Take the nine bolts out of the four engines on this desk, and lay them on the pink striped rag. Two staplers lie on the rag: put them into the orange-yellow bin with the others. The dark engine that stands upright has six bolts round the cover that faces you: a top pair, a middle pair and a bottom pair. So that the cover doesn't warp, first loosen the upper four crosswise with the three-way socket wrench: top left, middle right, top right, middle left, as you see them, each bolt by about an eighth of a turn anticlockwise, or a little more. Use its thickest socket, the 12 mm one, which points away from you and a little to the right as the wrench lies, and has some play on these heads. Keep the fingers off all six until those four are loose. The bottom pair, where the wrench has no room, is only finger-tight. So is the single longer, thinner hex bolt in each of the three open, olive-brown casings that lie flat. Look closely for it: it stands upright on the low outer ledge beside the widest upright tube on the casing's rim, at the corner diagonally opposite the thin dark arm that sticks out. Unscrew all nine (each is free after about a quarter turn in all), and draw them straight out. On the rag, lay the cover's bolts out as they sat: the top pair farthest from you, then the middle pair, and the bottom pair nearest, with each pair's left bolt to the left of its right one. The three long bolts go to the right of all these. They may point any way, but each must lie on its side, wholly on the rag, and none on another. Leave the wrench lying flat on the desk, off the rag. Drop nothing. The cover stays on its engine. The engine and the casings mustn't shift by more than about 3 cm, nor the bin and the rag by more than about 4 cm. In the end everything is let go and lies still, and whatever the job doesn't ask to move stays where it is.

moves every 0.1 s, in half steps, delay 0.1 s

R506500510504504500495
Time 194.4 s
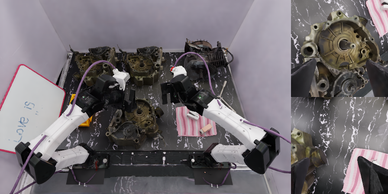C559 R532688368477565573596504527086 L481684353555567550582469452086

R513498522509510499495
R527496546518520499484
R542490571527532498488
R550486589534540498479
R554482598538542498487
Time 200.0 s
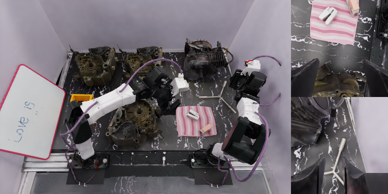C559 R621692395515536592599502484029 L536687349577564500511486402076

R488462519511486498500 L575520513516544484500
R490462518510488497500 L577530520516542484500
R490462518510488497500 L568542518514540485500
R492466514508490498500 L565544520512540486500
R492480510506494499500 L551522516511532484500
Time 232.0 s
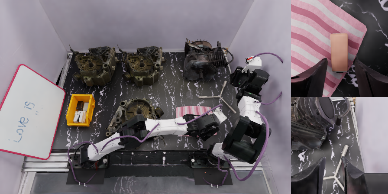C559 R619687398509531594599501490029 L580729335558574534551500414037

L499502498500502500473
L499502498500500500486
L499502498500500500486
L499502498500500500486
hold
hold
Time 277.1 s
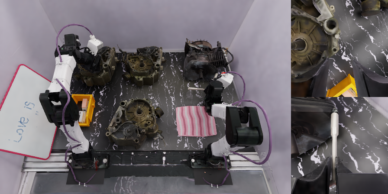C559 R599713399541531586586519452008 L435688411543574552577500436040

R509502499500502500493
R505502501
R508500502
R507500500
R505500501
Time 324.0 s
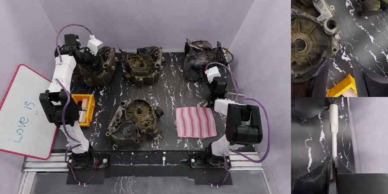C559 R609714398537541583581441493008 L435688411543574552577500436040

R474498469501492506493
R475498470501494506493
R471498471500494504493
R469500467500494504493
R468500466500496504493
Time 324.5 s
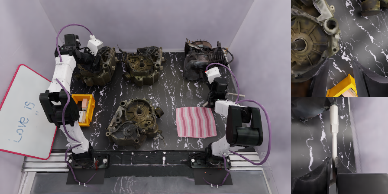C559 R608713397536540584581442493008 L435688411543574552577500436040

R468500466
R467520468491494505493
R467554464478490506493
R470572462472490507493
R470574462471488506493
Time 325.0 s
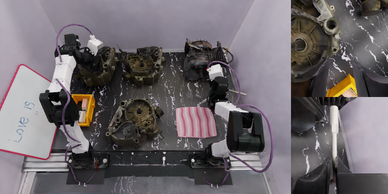C559 R608704398540529587580442483008 L435688411543574552577500436040

R470574462471488506493
R470574462471488506493
R471570463472488507493
R477558469475490505493
R485542479480492505493
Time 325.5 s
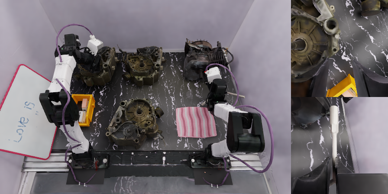C559 R605710395536535586581443489008 L435688411543574552577500436040

R492528486486496504493
R497520490489498502493
R499512494494500501493
R501506497
hold
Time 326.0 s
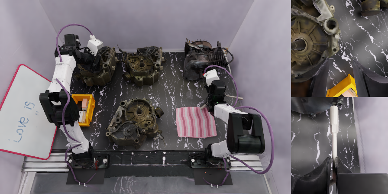C559 R604713393534541585582444495008 L435688411543574552577500436040

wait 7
R500496488
R497494476
R483480459506506515493
R468464447509512527493
R458454441512516540493
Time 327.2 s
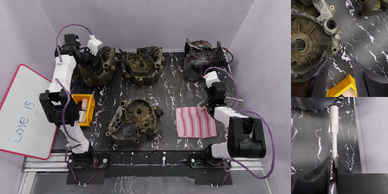C559 R601711389532540586585448492008 L435688411543574552577500436040

R456458438510520548493
R459478443504522551493
R463492452499522554493
R461494470499524554493
R462484483504524554493
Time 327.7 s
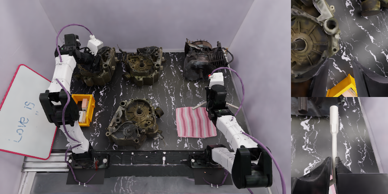C559 R592703380528541587595475481008 L435688411543574552577500436040

R462468499511524554493
R463460508514524555493
R465460516515526554493
R465462523515526554493
R466470536515526554493
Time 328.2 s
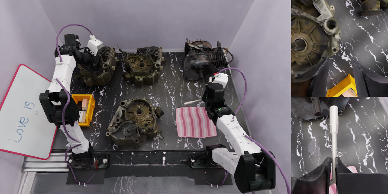C559 R584699380525543587595506470008 L435688411543574552577500436040

R467478547514526555493
R470486559513524553493
R470482564515522549493
R474474562518518543493
R480466561520514534493
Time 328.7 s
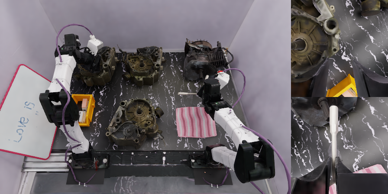C559 R579701387524548585585532458008 L435688411543574552577500436040

R485462558518510527493
R489464555517508520493
R493466551515506517493
R494468541513504513493
R498470536511502510493
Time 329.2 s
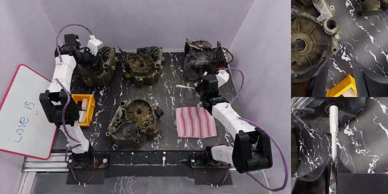C559 R577701393523546586579543455008 L435688411543574552577500436040

R499470538510500508493
R502470538509500507493
R504472537508500505493
R504472535508500505493
R502472531508500505493
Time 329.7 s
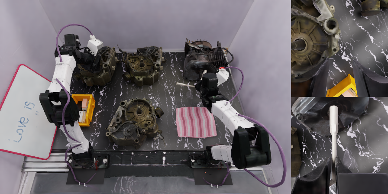C559 R577700395523546586578545456008 L435688411543574552577500436040

R502472527506500503493
R503474524506500503493
R502474522506500503493
R502476522506500503493
R502476522506500503493
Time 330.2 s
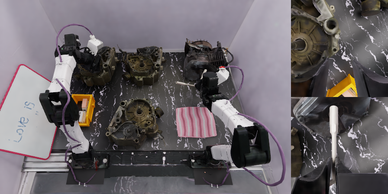C559 R577699396522546586578545456008 L435688411543574552577500436040

R502478520506500503493
R500484512
R499494505
hold
hold
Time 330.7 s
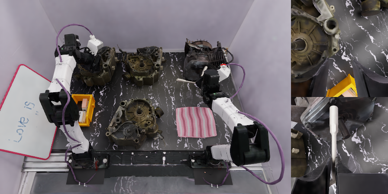C559 R577697399522543587577547457008 L435688411543574552577500436040

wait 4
R501500502
R500500504
R500500504
R501500506
R502498508
R502498508
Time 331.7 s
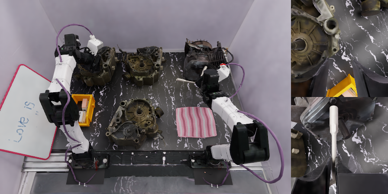C559 R577697399522544587577547457008 L435688411543574552577500436040

R502498508
R501498506
R503498505
R503498505
R504498502
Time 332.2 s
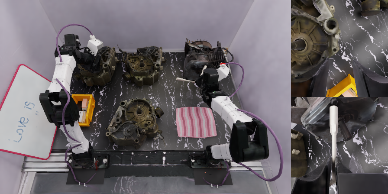C559 R577697401522544587577548457008 L435688411543574552577500436040

R504498502
hold
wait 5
R503500501498502501493
R505500501
R507500500
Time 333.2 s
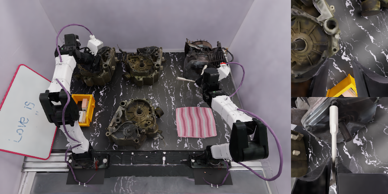C559 R577696401522543587576548457008 L435688411543574552577500436040

R508502498
R510504497497504499493
R512504497
R512504497
R512504497
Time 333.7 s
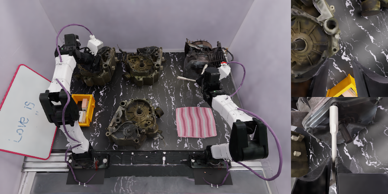C559 R578696402522543587576548457008 L435688411543574552577500436040

R511504498
R512504500
R512504500
R511502498
R511504498
R511504498
R509504499
R509502499
R509502499
R505500497
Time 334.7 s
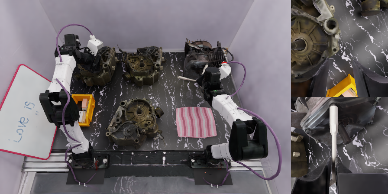C559 R579697402522544587576548456008 L435688411543574552577500436040

R505500497
R505502497
R505500497
R505500497
R505500497
R505500497
R505502497
R505500497
R505500497
R507500496499500498493
R508500498499496498493
R510500497499494498493
R511500496500492500493
R511500496500490500493
R511500496500488500493
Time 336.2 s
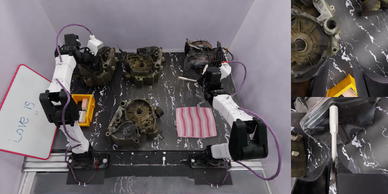C559 R579697402520545587577547458008 L435688411543574552577500436040

R511500496500488500493
R511500496501488502493
R510500497501488502493
R510500497501488502493
R510500497501488502493
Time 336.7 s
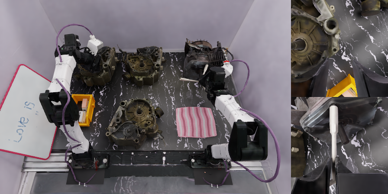C559 R581696401514545588580547463008 L435688411543574552577500436040

R510500497503488501493
R510500497503488501493
R510500497503488501493
R508502498503488501493
R508500498503488501493
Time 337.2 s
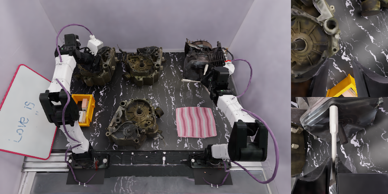C559 R582696401509546588582547467008 L435688411543574552577500436040

R508500498503488501493
R508500498503486501493
R508500498503486501493
R508500498503486501493
R506500499503490501493
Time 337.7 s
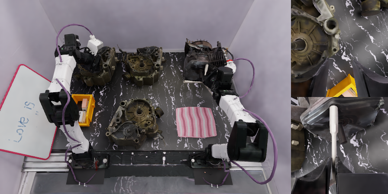C559 R583696401503546589583548472008 L435688411543574552577500436040

R502500499503492501493
hold
hold
hold
hold
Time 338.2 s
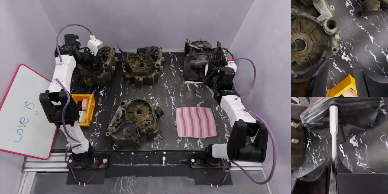C559 R584696400502546589584547474008 L435688411543574552577500436040

hold
hold
hold
hold
hold
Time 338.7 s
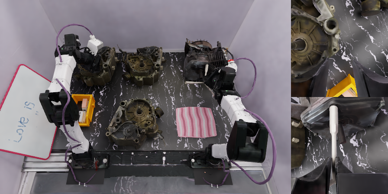C559 R584696400501546589584548475008 L435688411543574552577500436040

hold
hold
hold
hold
R498500501498500497493
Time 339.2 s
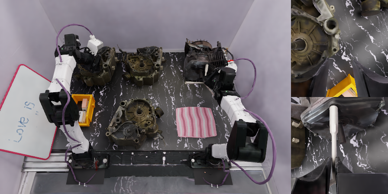C559 R584696400501545589584548475008 L435688411543574552577500436040

R497500502498500492493
R497500502496500489493
R495498503495502484493
R495498503494502482493
R495498503492502482493
R497496502492500482493
